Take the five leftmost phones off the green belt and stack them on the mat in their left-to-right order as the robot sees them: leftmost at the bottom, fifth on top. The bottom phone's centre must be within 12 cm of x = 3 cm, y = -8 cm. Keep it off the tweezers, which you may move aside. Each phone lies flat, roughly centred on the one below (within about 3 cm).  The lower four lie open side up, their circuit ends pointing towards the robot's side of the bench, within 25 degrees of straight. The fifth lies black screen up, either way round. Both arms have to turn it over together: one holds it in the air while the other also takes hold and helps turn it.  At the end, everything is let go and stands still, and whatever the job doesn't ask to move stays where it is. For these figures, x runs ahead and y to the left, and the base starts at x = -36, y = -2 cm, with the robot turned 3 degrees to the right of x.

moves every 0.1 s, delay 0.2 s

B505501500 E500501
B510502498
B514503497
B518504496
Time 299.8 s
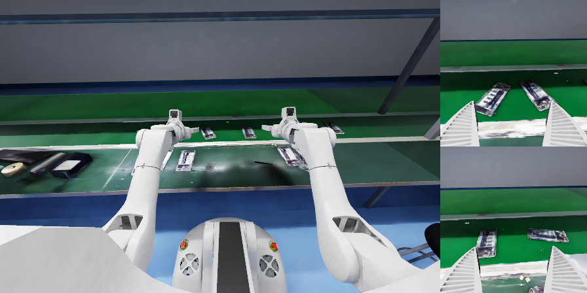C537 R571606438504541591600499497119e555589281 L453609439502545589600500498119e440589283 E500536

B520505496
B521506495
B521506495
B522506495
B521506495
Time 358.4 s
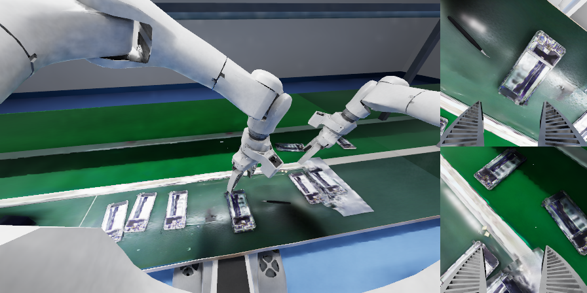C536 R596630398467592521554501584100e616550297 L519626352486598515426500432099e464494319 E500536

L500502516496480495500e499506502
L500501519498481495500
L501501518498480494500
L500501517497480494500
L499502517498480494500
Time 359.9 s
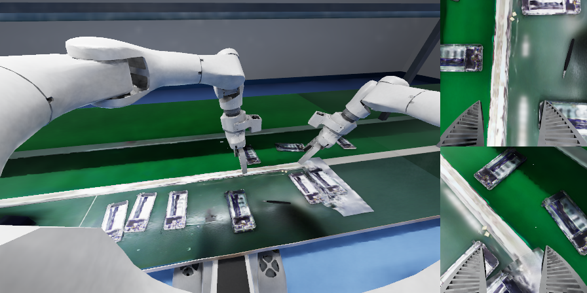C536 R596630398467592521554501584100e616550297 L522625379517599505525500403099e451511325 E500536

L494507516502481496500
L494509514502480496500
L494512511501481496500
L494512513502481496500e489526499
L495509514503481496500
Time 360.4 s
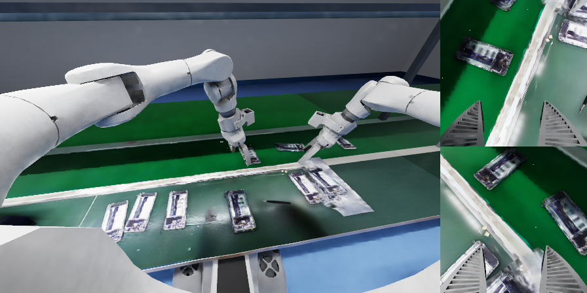C536 R596630398467592521554501584100e616550297 L522623389524596517557501418099e444521325 E500536

L496507518504481496500
L497509516503481497500
L499508515503483497500e496510498
L501507514504485497500e496504499
L499500518505486498500
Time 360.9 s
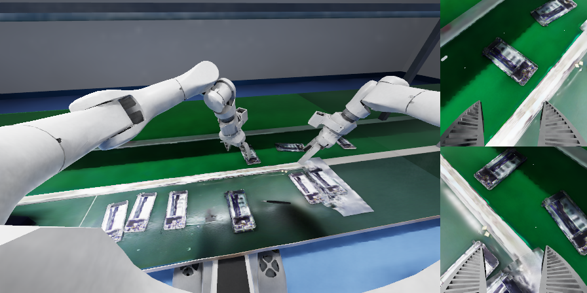C536 R596630398467592521554501584100e616550297 L521625397523593530579500439099e439533324 E500536

L499500516504488498500
L501504512503489498500
L502505511503490498500
L502504505502494499500e503494502
L501504505501496500500e504488503
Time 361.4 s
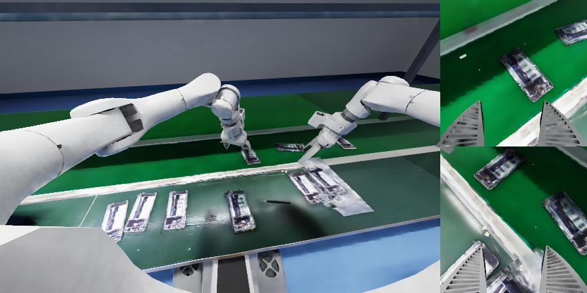C536 R596630398467592521554501584100e616550297 L520626405518589542592500462099e439536323 E500536

L499495513503495499500
L500498510502495499500
L500502505
L500504504e505490502
L499505505e506487503
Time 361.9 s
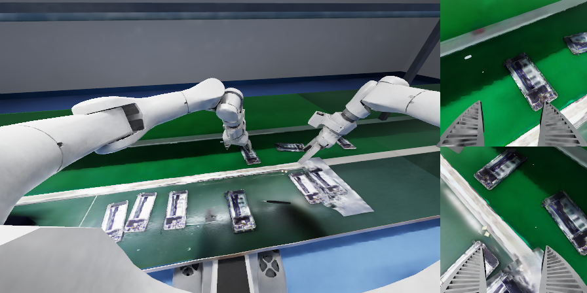C536 R596630398467592521554501584100e616550297 L521627408515588546595500469099e441535324 E500536

L499498510
L499499507
L500500503
L499500502
L499500502
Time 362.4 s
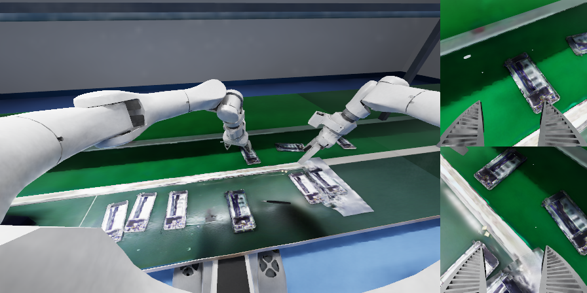C536 R596630398467592521554501584100e616550297 L521629410515588545595499470099e443531324 E500536

L499500502
L498500501
L498500501
hold
hold
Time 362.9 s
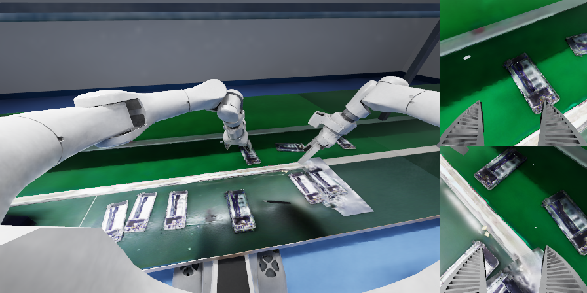C536 R596630398467592521554501584100e616550297 L521629410515588546595499470099e443531324 E500536

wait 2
B500497505
B500492510
B499487514
B499482516
B498479517
B497478517
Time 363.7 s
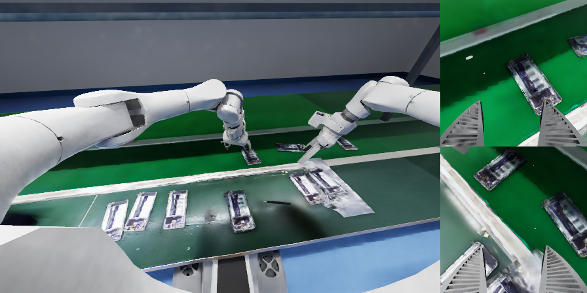C536 R596624400467592521554501584100e616543299 L521622413515588546595500469099e443525327 E500536

B497478516
B497478516
B497478516
B496478517
B496478517
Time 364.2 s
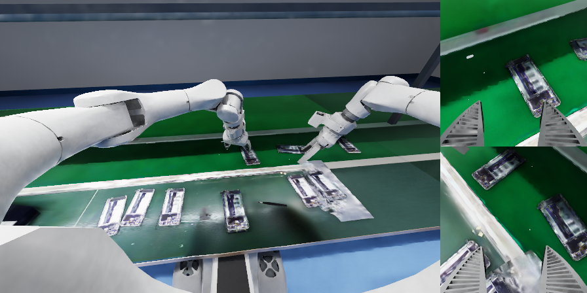C536 R597625399467592521554501584100e617544298 L522623412515588546595500469099e444525326 E500536

B496478517
B496477517
B496477516
B496477516
B496477516
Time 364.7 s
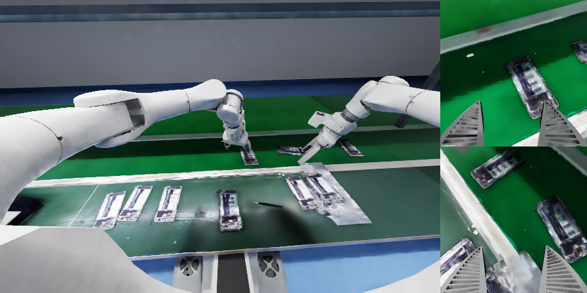C536 R595625402467592520553501585100e617544301 L520624413514588546596500471099e443526326 E500536

B496478516
B497478517
B497478517
B497478517
B496478517
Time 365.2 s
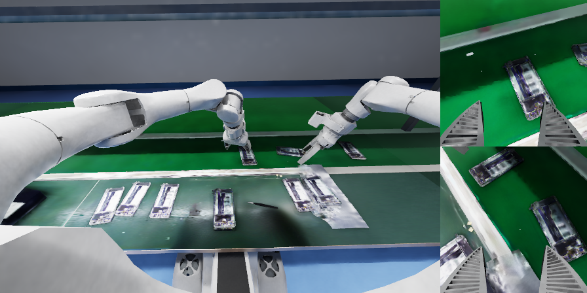C536 R596621404467592521554501584100e616540303 L521620417515588546595500470099e443522331 E500536

B496478516
B496478516
B496478516
B496478517
B496478517
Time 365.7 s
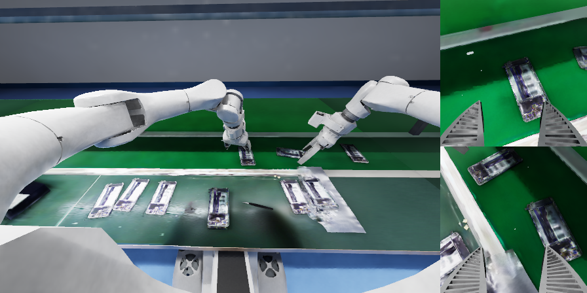C536 R595625399467592521554501584100e615544298 L521624412515588546595500469099e442526326 E500536

B496478517
B496478516
B496478516
B496478516
B496478517
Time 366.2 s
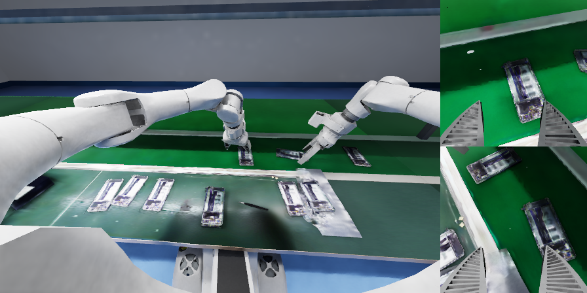C536 R594625399467592521554501584100e613544298 L519623413515588546595500469099e440526327 E500536

B496478517
B496478517
B496478517
B496478516
B496478516
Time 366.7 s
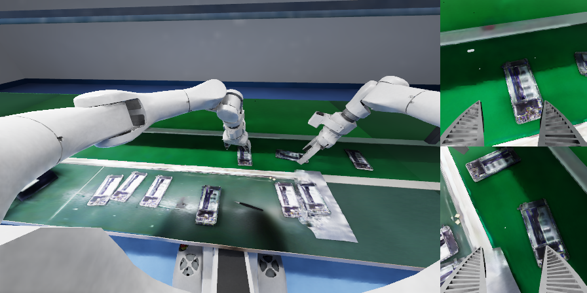C536 R595626398467592521555501583100e614545297 L521624412516588546595500468099e442527328 E500536

B496478516
B496478516
B496478517
B496477517
B497477517
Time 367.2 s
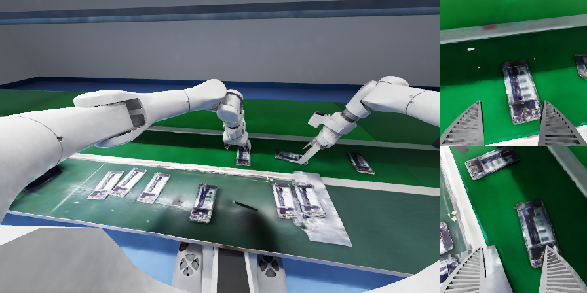C536 R596625400467592521554501584100e616544299 L521623413515588546595500469099e443526327 E500536

B497477517
B497478516
B498478516
B498478517
B499478517
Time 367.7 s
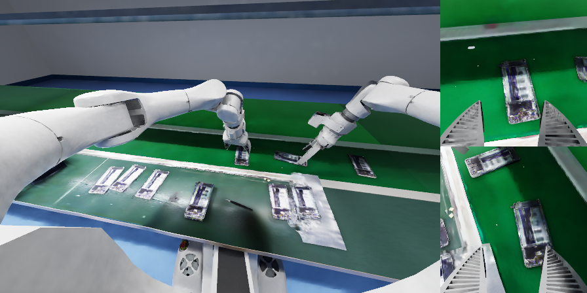C536 R596623401467592521554501584100e615542300 L521621414515588546595500469099e442523329 E500536

B499477517
B499477516
B499477516
B499477516
B499477517
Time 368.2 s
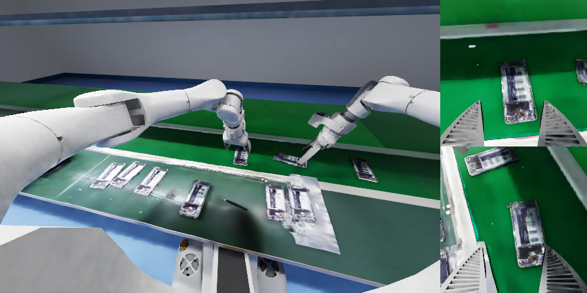C536 R596626402467592520553501585100e617545301 L522624414515588546595500470099e444527327 E500536

B499477517
B498478517
B498478516
B498478516
B499477516
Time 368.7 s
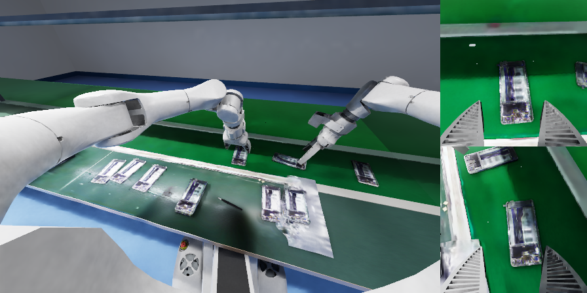C537 R592626396467592521554501584100e612546295 L517625409515588546595500469099e439527323 E500536

B499477517
B499477517
B499477517
B499477517
B498477516
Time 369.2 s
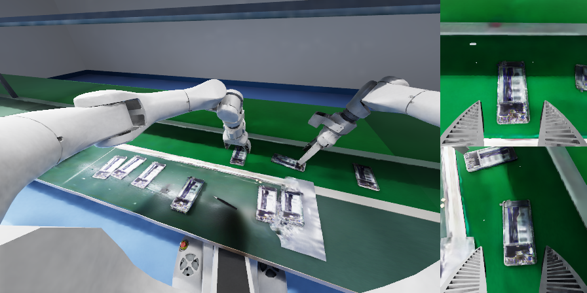C536 R596626400467592520554501584100e617545299 L522625412515588546595500470099e444527326 E500536

B499482511
B499487507
B500492503
hold
hold
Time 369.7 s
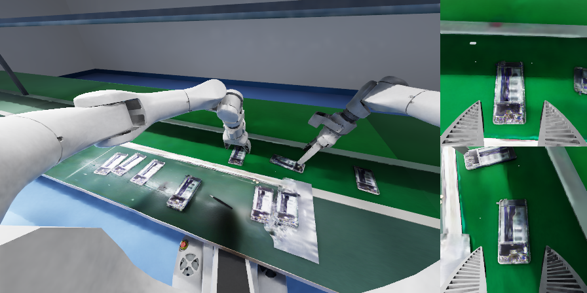C536 R592629399467592521554501584100e612548298 L517628412515588546595500469099e439530326 E500536

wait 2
L500502505501499500500
L500505510
L501514515
L501522517
L501524512
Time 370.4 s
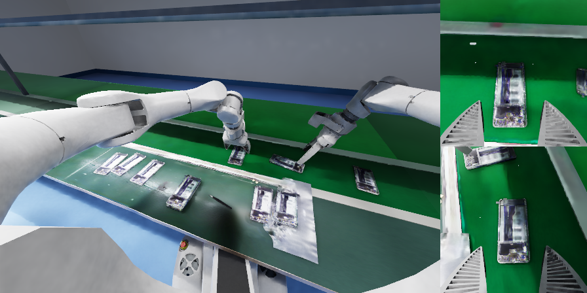C536 R592629399467592521554501584100e612548298 L517630414515587547595500470099e441530326 E500536

L502524506
L502519503
L502515501
L501511502
L501509502
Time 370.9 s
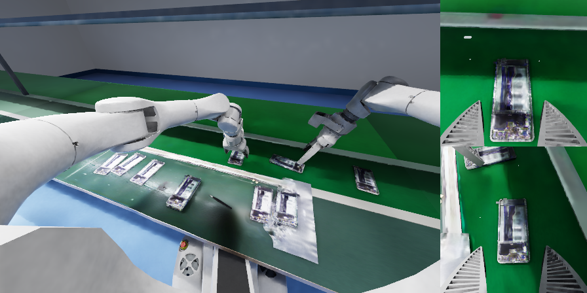C536 R592629399467592521554501584100e612548298 L517641418514587546595500470099e447533326 E500536

L501506502
L501504502
L501502502501500500494
L501500502501500500494
L501499502501500499488
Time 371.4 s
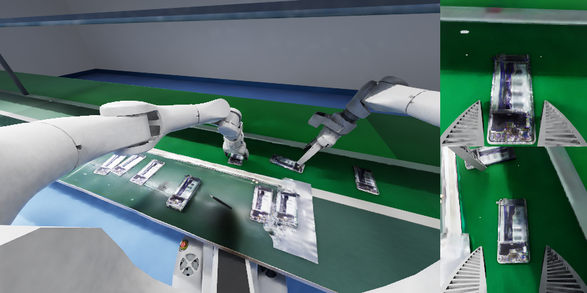C536 R592629399467592521554501584100e612548298 L517645418514587546595500470098e449535326 E500536

L500499502500500500488
L500499502500500500488
L501498501500500500488
L500499501500500500488
L500499501500500500488
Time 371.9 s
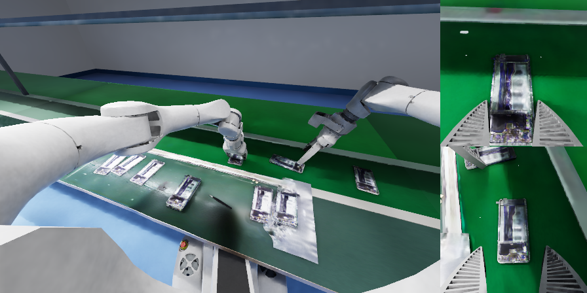C536 R592629399467592521554501584100e612548298 L517645418515587547595500470076e449535326 E500536

L500499500500500500494
L500500500500500500494
L500496500500500500494
L500492500500500500504
L501483499
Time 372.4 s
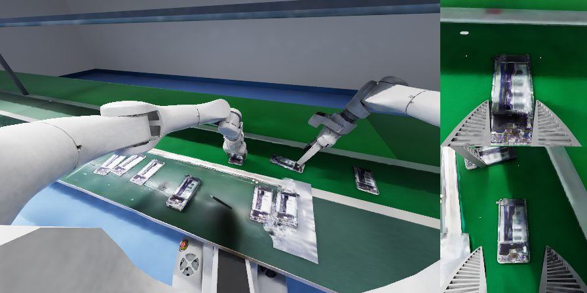C536 R592629399467592521554501584100e612548298 L517645419515587547595500470073e449535326 E500536

L501476499
L501473500
L500474500
L501485499
L501495499
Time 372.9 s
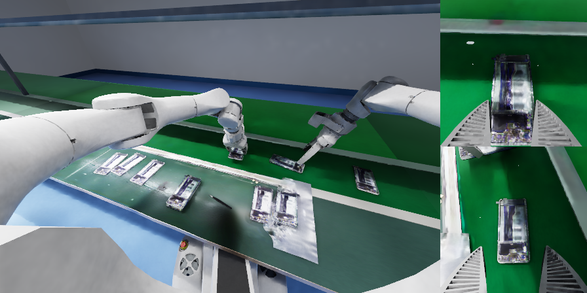C536 R592629399467592521554501584100e612548298 L517635419514587547595501470073e446531327 E500536

L501500498
L501500498
L501500498
hold
hold
hold
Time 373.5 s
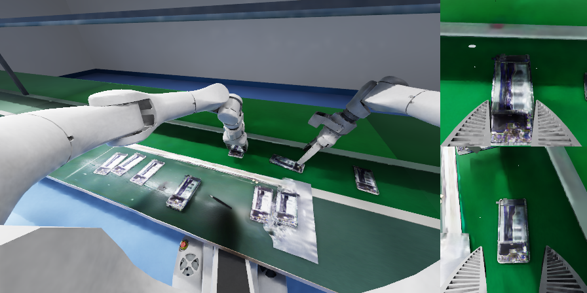C536 R592629399467592521554501584100e612548298 L517632419514587547595501470073e445530327 E500536

L497498497
L494495493
L486495485
L480497479
L475498476
L473498474
L474499475e463494490
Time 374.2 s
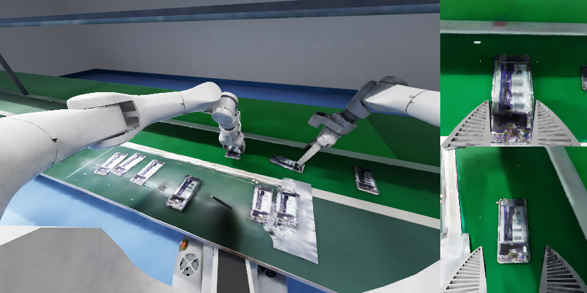C536 R592629399467592521554501584100e612548298 L512629412515587547595501469073e434531325 E500536

L474500476500500499500e466490489
L474493480
L473495477
L482500484
L483500484500500500500e483488491
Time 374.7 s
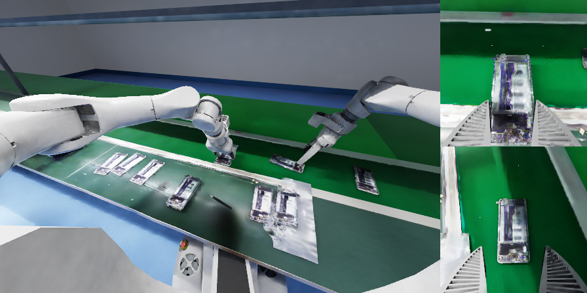C536 R592629399467592521554501584100e612548298 L499627398516587547595500468073e416529320 E500536

L479499478e478485487
L475492479
L484496488
L483501485
L478501478e479489483
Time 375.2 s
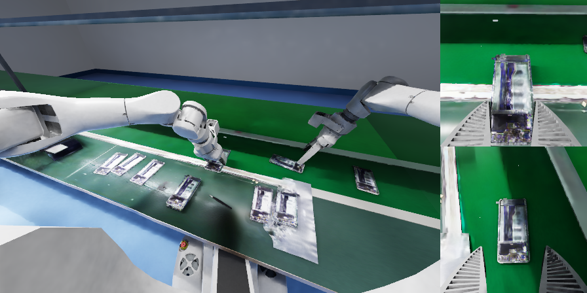C536 R592629399467592521554501584100e612548298 L490627388516587547594500467073e404525313 E500536

L473502474500500500500e476487478
L484493491
L483496490
L479499481
L474501475
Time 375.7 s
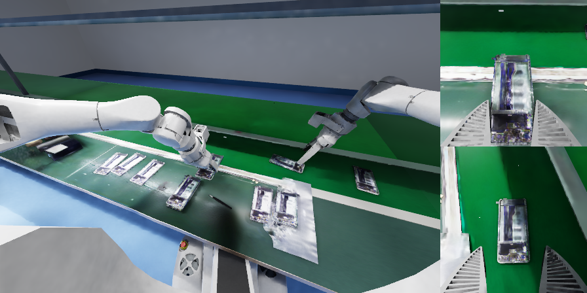C536 R592629399467592521554501584100e612548298 L481627378516587546594500467073e396522306 E500536

L483502485
L482504485500500500500e488494483
L478504479e484493475
L475498481
L484500489
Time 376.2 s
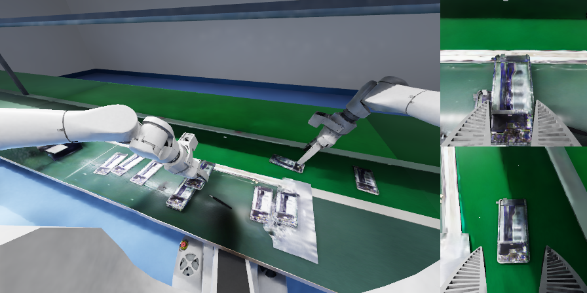C536 R592629399467592521554501584100e612548298 L471629366517588545594500466073e386520295 E500536

L483505485
L479508478
L482508481
L486510487500501500500
L487513487
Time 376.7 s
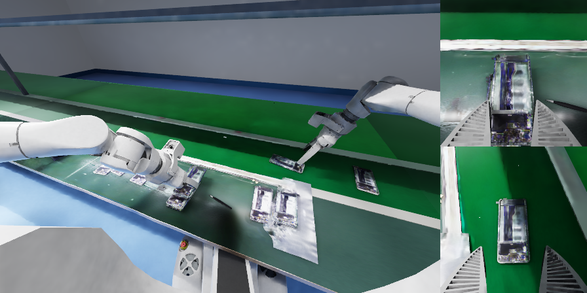C536 R592629399467592521554501584100e612548298 L461629358517587546594500466073e380519282 E500536

L490515489
L495509499
L498506504
L498504506
L499505505
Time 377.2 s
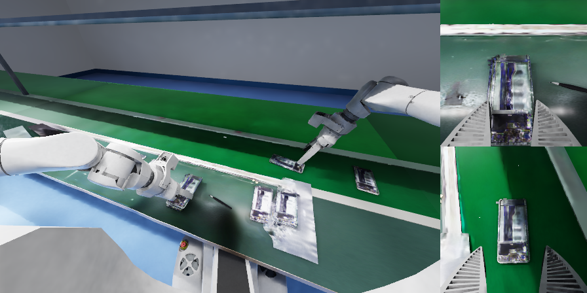C536 R592629399467592521554501584100e612548298 L457636352517588545594500465073e378520277 E500536

L499506502
L500504502500500500528
L500502502500499500528
L500501501500499500517
hold
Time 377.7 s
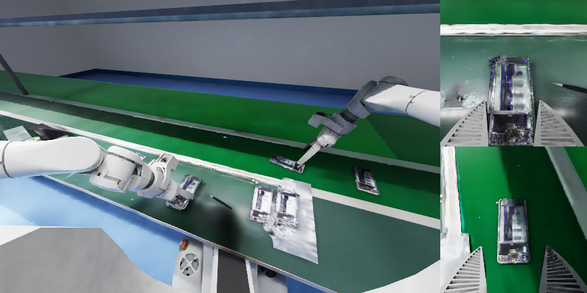C536 R592629399467592521554501584100e612548298 L457638353517587546594500465090e378521277 E500536

hold
hold
hold
L501497499
L500492500
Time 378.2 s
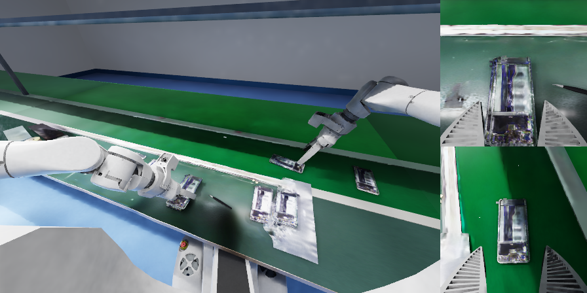C536 R592629399467592521554501584100e612548298 L457638354517587546594500466099e378520278 E500536

L500482501
L499475501
L499470504
L499463512504501500500
L499468518506501500500
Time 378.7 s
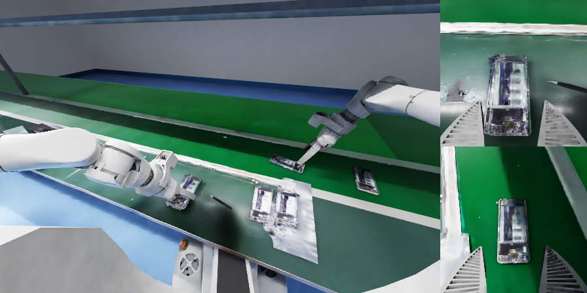C536 R592629399467592521554501584100e612548298 L457634350516589543594499467099e378518277 E500536

L500476519506501500500
L500489512503501500500
L499496506
L499498503
L499499502
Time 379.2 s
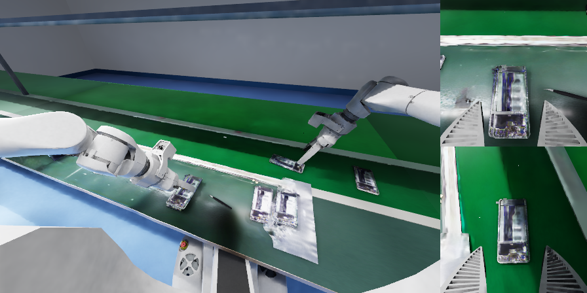C536 R592629399467592521554501584100e612548298 L457626353517587545594499466099e378512275 E500536

L499499502
hold
R498500501
R496501503
R496502503
R496503504
R496503504
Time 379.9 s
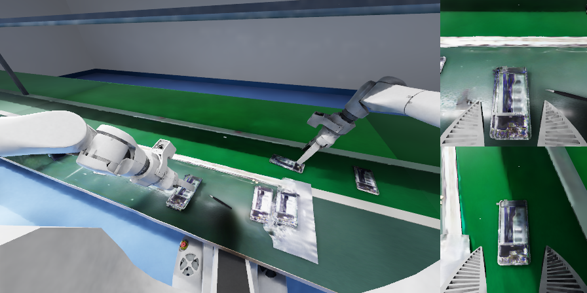C536 R591629400467592521554501584100e611548298 L457625353517587546594500465099e378511275 E500536

R497504503e499495503
R498505502e500494503
R496500507
R495502505
R495505502
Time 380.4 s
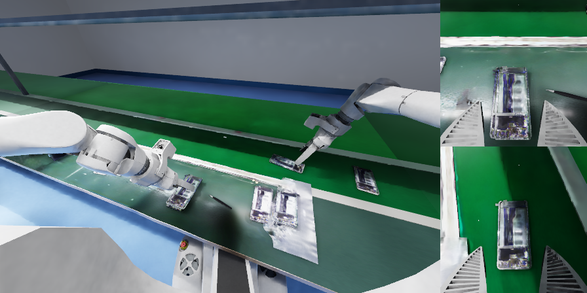C536 R589632401467592520554501584100e610548300 L457625353517587546594500465099e378511275 E500536

R496507501
R496508501
R496509500
R496509500
R497509499
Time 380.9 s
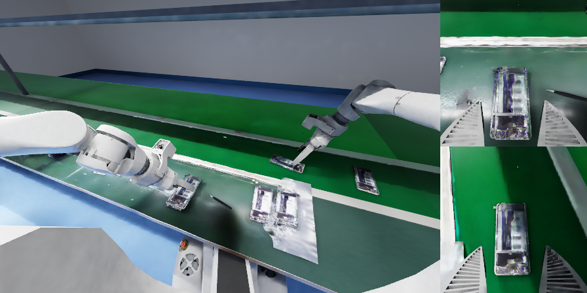C536 R588633403467592521554500584100e609548301 L457625353517587546594500465099e378511275 E500536

R498509499e500498501
R498509499e500497501
R499502505
R498504503
R498507500
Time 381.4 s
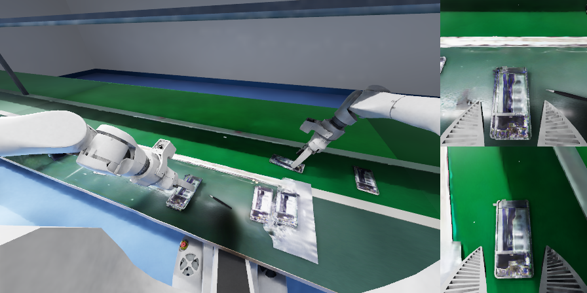C536 R587638402467592520554501584100e608549301 L457625353517587546594500465099e378511275 E500536

R498509499
R499509499
R499509499
R499509499
R498509498
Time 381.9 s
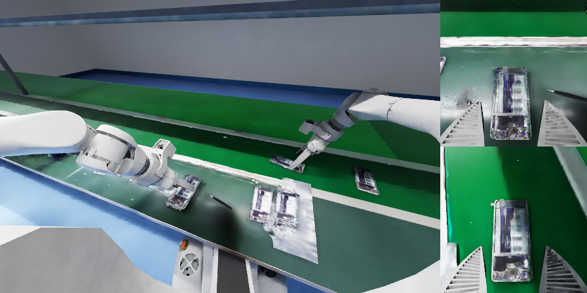C536 R587640403467592521554500584100e607550302 L457625353517587546594500465099e378511275 E500536

R498509498
R499509498
R499507499
R498505499
R498504499
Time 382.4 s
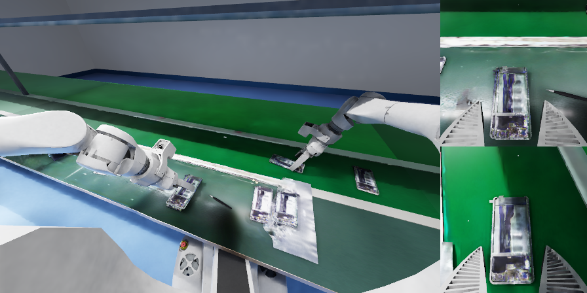C536 R587643403467592521554500584100e606551302 L457625353517587546594500465099e378511275 E500536

R499504499
R499505499
R499505499
R499505498
R499504498e502497500
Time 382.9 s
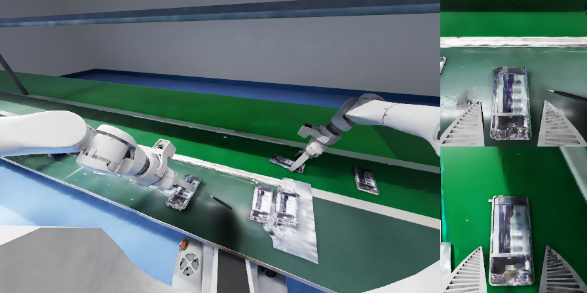C536 R587644403467592521554500584100e606552302 L457625353517587546594500465099e378511275 E500536

R499504499e501497500
R500500500
R500500500
hold
hold
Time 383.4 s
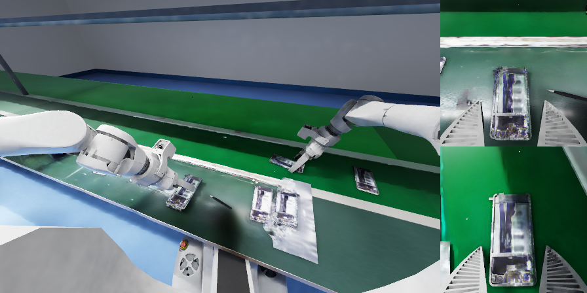C536 R587646403467592521554500584100e606551302 L457625353517587546594500465099e378511275 E500536

R500499500
R499498500
R499499500500500500494
R500500499500500500494
R501500499499501500488
R501500499499501500488
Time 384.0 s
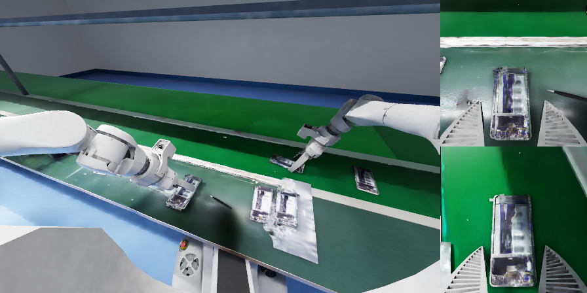C536 R586645403467592521554500584095e606551302 L457625353517587546594500465099e378511275 E500536

R501500500500500500488
R500501500500500500488
R500501500500500500488
R500501500500500500488
R500500500500500500494
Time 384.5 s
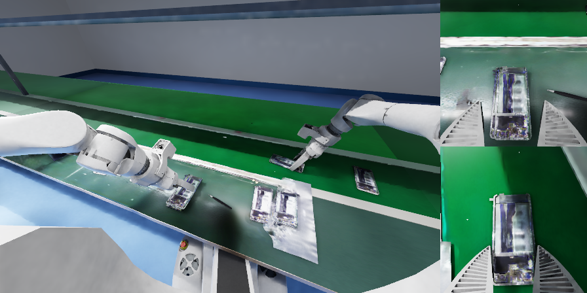C536 R587645403467592521554501584073e606551302 L457625353517587546594500465099e378511275 E500536

R500500500500500500494
R500497500500500500494
R500492500500500500504
R501482500
R501475500
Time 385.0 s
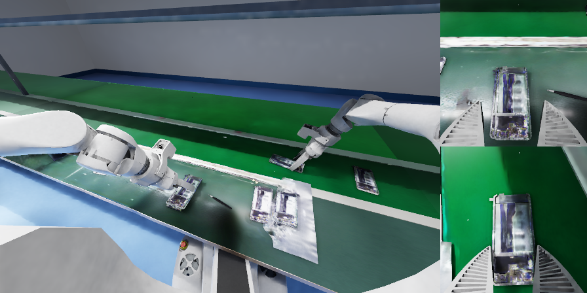C536 R586645402467592521554501584072e607550302 L457625353517587546594500465099e378511275 E500536

R502472501
R502472501
R502483501
R503493502
R503498501
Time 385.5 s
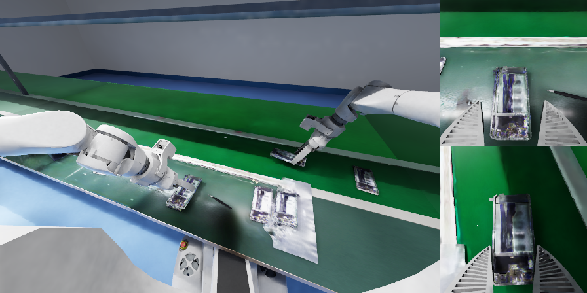C536 R586634402466592520554501584072e609546301 L457625353517587546594500465099e378511275 E500536

R503499501
R502499500
R502499500
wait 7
R497499498500502500500 L503497501500499499509
R494499496500504500500 L507494503499499497509
